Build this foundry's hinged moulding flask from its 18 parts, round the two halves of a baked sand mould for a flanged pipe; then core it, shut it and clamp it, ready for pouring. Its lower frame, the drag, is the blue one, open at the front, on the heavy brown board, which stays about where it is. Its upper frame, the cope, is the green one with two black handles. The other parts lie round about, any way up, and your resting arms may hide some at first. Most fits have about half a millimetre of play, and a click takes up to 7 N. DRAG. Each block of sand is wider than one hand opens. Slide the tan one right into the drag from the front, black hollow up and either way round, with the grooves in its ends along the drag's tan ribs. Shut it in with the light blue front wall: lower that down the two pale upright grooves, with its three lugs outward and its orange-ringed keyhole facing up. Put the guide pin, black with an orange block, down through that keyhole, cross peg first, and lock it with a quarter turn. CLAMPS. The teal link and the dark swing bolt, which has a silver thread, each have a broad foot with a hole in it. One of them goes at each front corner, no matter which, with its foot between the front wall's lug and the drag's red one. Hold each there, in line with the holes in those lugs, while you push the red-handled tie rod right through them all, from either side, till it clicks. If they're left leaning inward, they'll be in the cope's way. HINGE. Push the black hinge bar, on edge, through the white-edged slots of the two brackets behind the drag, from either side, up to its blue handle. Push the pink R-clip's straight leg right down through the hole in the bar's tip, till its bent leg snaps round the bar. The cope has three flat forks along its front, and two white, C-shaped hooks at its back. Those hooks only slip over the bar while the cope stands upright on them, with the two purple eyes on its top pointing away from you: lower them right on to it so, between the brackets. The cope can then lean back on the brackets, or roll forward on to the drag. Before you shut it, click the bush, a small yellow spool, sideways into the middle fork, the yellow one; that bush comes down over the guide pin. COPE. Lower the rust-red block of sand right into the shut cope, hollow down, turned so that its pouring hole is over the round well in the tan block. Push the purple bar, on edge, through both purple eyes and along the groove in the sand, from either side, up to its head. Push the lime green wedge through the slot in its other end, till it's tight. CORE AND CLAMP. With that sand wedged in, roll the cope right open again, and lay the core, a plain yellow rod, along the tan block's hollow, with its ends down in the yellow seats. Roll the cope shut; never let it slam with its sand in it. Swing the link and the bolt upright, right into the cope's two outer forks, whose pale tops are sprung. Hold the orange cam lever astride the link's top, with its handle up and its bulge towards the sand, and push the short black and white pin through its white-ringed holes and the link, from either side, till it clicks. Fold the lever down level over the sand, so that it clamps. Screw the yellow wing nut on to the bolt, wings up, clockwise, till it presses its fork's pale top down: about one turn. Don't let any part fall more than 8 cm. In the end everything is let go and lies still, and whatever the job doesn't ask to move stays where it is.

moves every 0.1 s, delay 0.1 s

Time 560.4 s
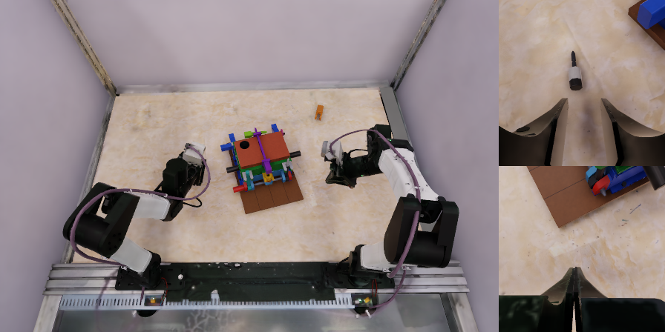C560 R547713354428566519524498597000 L446728379518537591595518474033

L496494508495491490500
L495492510495490489500
L494491511495490489500
L497491508497493491500
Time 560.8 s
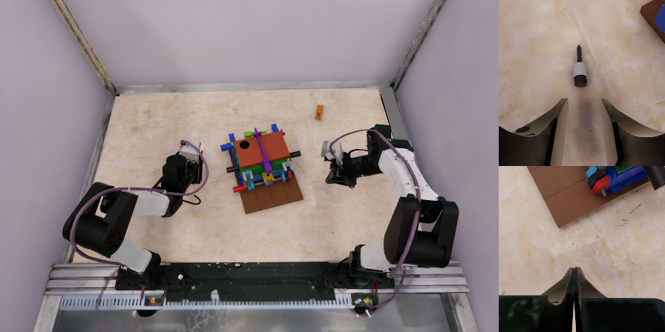C560 R547713354428566519524498597000 L444730380514542590598510481033

L499491506499495494500
L502491504500497496500
L503489505501498497500
L503488506502498497500
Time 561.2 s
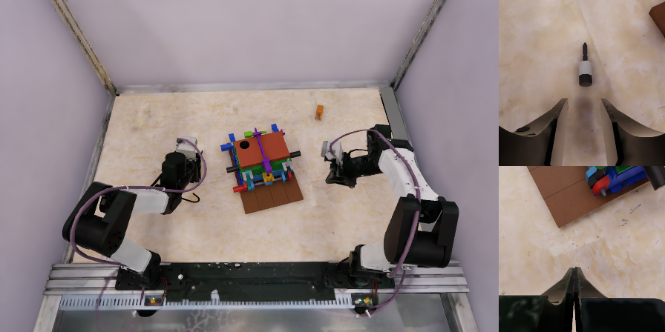C560 R547713354428566519524498597000 L443730380511545589599505485033

L503487507503499497500
L503487506503499497500
L503490504502499498500
L502495502
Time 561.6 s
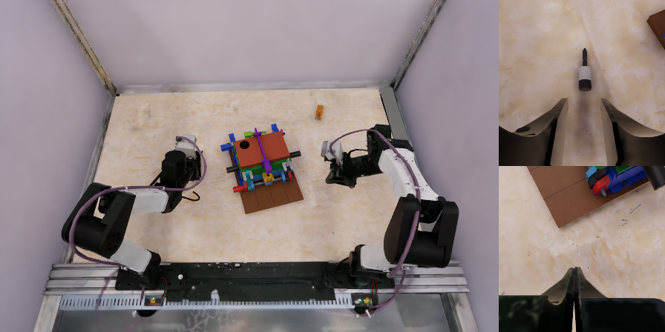C560 R547713354428566519524498597000 L443728382511543590599503486033

hold
L500502499
L500502499
L500502499
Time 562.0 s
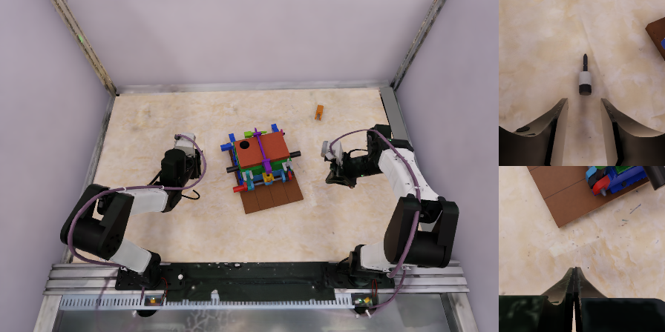C560 R547713354428566519524498597000 L443727382511543590599502487033

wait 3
L501508506501501500500
L502513511502502500500
L503517514503502500500
L504513514504502500500
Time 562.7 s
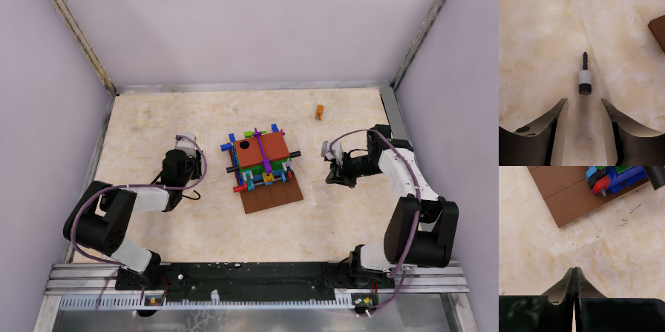C560 R547713354428566519524498597000 L444730383510544589599503487033

L503504516505502499500
L503498517507502499500
L503498517506502499500
L502501513505502500500
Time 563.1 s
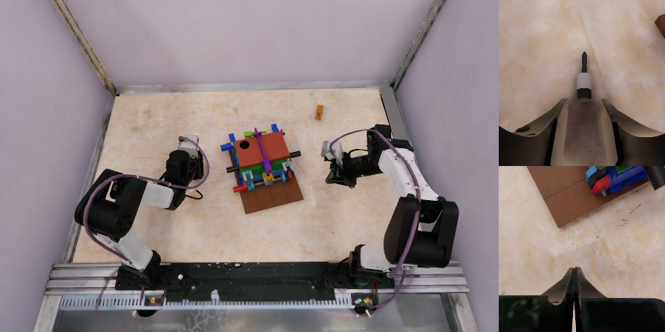C560 R547713354428566519524498597000 L444734386510543590599502487033

L502503511503502500500
L501503511503502500500
L501503511503502500500
L501503509503502500500
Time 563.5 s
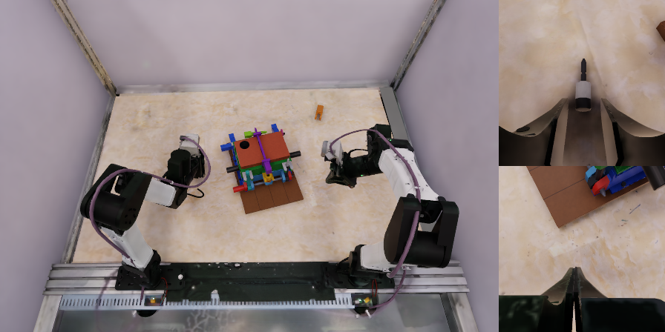C560 R547712354428566519524498597000 L445735388510542590599502488033

L501501506502502500500
L501499505502502500500
L500499504502502500500
L500499504502502500500
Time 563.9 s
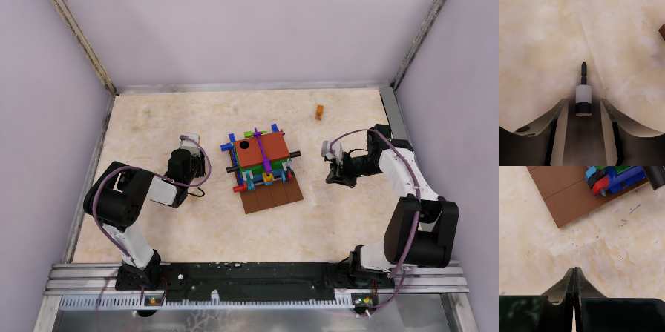C560 R547712354428566519524498597000 L445736389510542590599502488033

L500500503502502500500
L500500503
hold
hold
